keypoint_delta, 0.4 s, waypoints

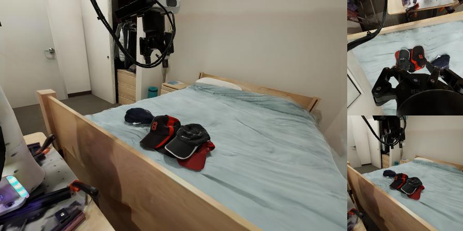R -54 66 534, 16 98 -7, -73 17 66, 88. Camera 482, 6 42 91, 99 -14 0

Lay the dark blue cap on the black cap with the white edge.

R444583640468508483501497515
